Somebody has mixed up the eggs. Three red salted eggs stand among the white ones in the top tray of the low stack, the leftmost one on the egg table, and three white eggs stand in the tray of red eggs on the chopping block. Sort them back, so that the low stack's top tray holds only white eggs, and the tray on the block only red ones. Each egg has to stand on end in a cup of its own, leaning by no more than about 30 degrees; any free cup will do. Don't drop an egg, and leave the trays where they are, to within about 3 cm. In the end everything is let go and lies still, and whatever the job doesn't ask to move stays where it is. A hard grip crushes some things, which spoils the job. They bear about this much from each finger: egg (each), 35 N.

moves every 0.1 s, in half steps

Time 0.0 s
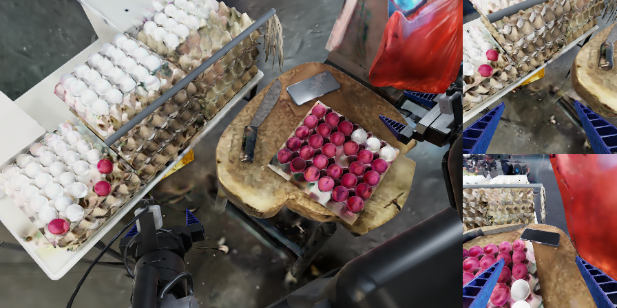C566 R600672365437529572574497567104e681621265 L457676293484561578598500520104e493645182

L504500505e499502502
L512498519504502498500e494506510
L528494540507506492500e488512521
L542492558511508490500e482518531
L558490574513510487500e477522542
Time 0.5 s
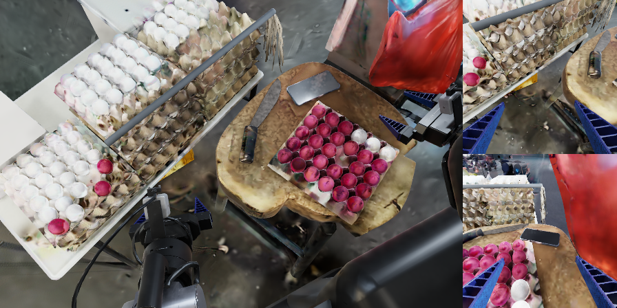C566 R600672365437529572574497567104e681621265 L464675302491557581598493516104e490648187

L573484585514514485500e471524553
L588478594514518485500e467526564
L604472599515520483500e464524572
L619466601515522483500e464520581
L634462596514526485500e461516589
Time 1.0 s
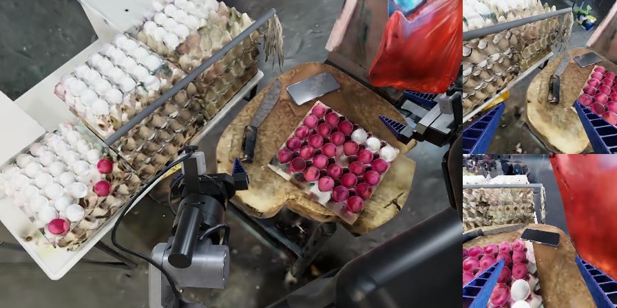C566 R600672365437529572574497567104e681621265 L489668326512547588597477498104e482653204

L648460588511530486500e463510594
L655460576510532487500e464502600
L661462561508532491500e466494603
L663468543506534494500e468484604
L661476526504534498500e470474605
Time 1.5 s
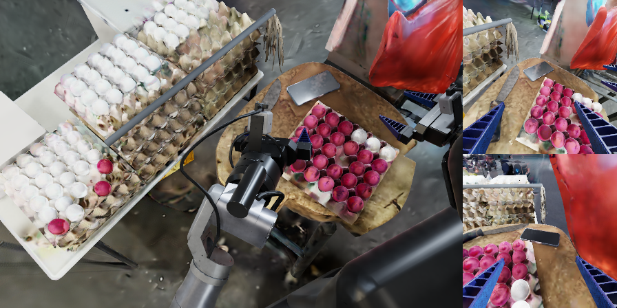C566 R600672365437529572574497567104e681621265 L530659342541538583590469470104e474652229

L652488511501534503500e474466603
L642500496500534507500e479458602
L622512486498530511500e482450596
L605526476498528515500e485444591
L585536474498524520500e489438584
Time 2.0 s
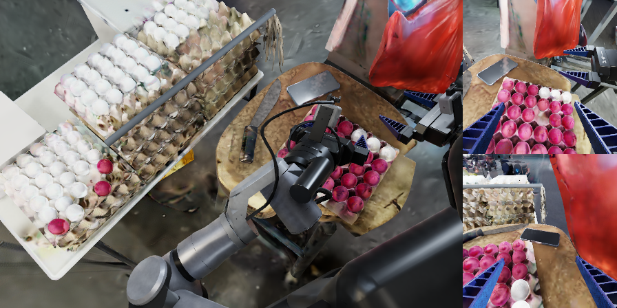C566 R600672365437529572574497567104e681621265 L562661339558543569581474448104e469640253

L564546471497522521500e493436578
L541550473498518522500e495434567
L520554477498514522500e497432559
L504554481497512524500e500434551
L490550489500510523500e502438543
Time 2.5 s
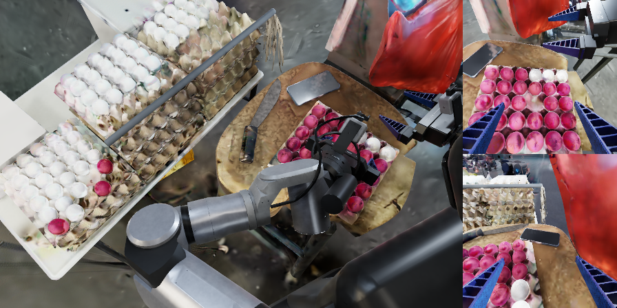C566 R600672365437529572574497567104e681621265 L570674333557556560577487438104e468624269

L480544495501508522500e503442534
L473540498499504521500e504446528
L471532501500502516500e505454524
L473524503502502513500e502462515
L477518503501502510500e503474511
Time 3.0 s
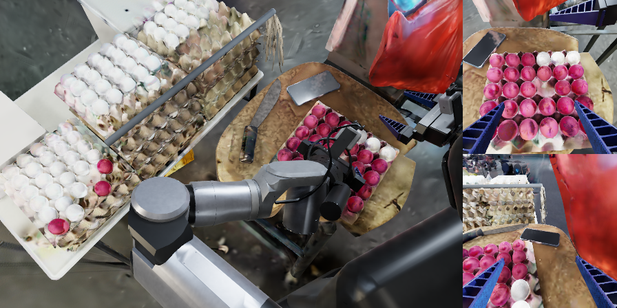C566 R600672365437529572574497567104e681621265 L564682332551563558576498435104e469613275

L486510503500502507500e503484507
L493504503e501494503
hold
hold
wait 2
R510502494497500498500
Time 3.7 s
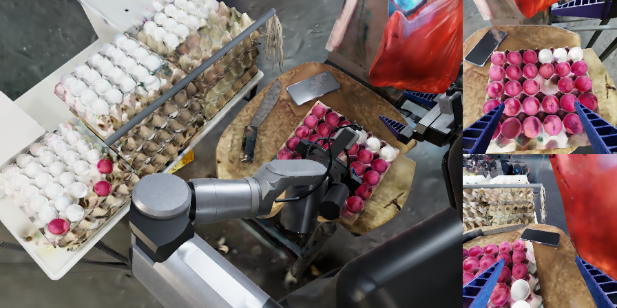C566 R600673365437530572574497567104e681620266 L563683332550564558576500435104e470612276

R521506489492500493500
R535510481487500490500 L510504511500500500494
R547514476482500487500 L521508519500500500494
R561518469478500482500 L541514533500502500487
R568520464476500478500 L550518546500502500487
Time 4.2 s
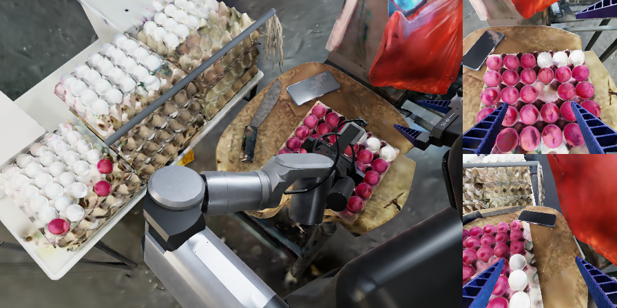C566 R612676359441547566574499567104e684603268 L568686337550565557575500434091e475613280

R572522461476502478500 L556522554500502500487
R570520460476502478500 L557522557502502501487
R563518465476500481500 L557524557502502501487
R552516471480500483500 L557526557499502502487
R540514480487500487500 L553524555499502502487
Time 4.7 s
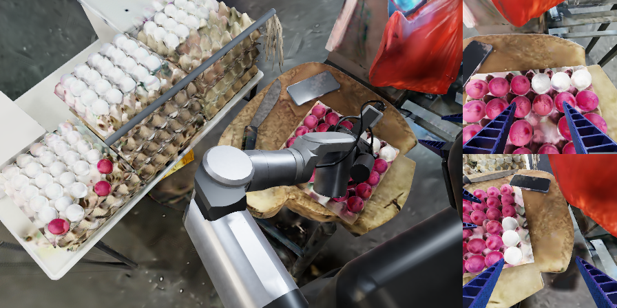C566 R627681351451568555575500566104e683580275 L583692351551566556574499433068e492616289

R527508486491500492500 L552520554502500501487
R515504495496500495500 L538516541502500501487
R505502499 L528512528500502500487
L511506516500500500488
L504502505500500500493
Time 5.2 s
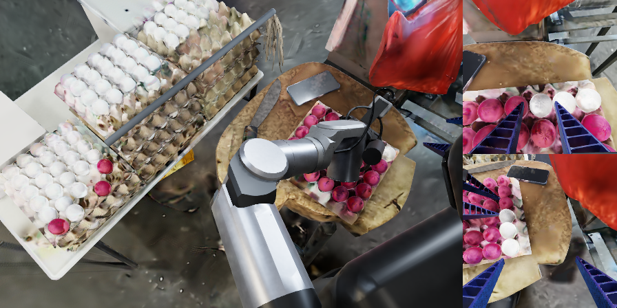C566 R630682349453571553575500566104e682577277 L591695358551566555574500432046e503617293

hold
hold
hold
L504512500
L507528500
L504540498
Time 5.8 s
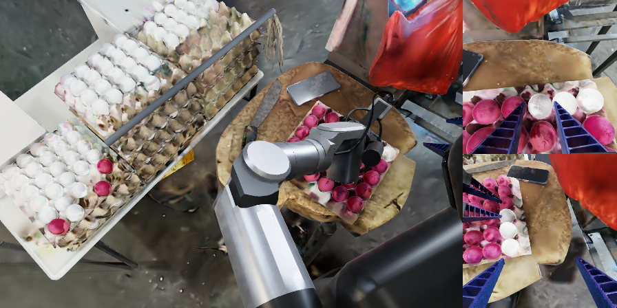C566 R630682349453571553575500566104e682577277 L591698358552565555573500432044e505620292

L501542498
L500536500
L498532499
L501520498
L502510497
